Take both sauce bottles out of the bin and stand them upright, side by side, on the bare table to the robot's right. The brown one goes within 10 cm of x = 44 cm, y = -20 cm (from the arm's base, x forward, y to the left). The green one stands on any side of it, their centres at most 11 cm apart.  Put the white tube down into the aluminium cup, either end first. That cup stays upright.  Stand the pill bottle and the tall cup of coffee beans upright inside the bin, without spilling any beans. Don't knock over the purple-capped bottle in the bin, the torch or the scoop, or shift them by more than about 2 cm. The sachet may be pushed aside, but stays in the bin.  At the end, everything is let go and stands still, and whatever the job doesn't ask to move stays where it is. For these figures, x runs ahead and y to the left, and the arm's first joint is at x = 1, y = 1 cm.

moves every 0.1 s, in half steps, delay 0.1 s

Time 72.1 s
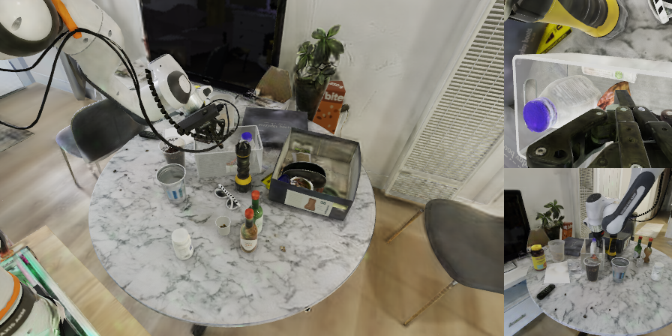C544 R479655442548587495413547484000e405528361

R527568507487500493500
R525560506489498495500
R518546509491498496500
R516540510493498496500
R514536512495498497500
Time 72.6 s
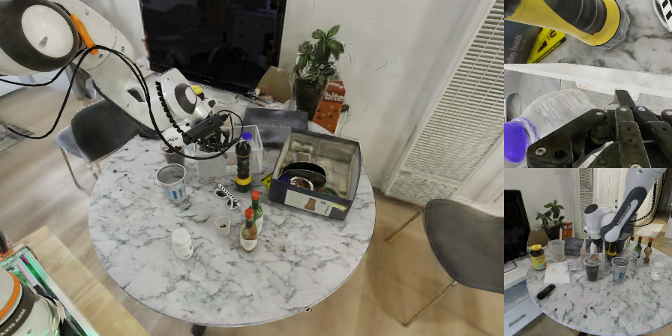C544 R482665440550586490414547481000e407536366

R511534513495498497500
R509536513495496497500
R509536513494496499500
R510536511496496499500
R510534511
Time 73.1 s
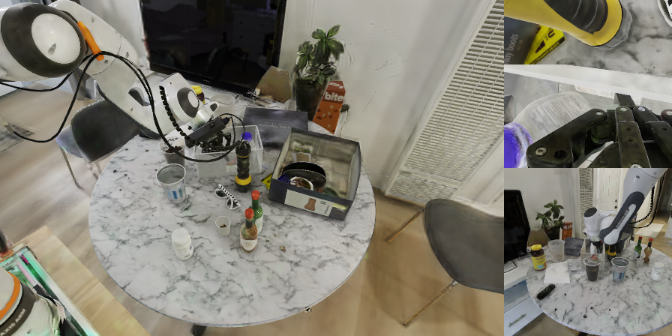C544 R484668440550586489414548481000e408539367

R505530512
R503524513
R500522516
R498520516
R499518514
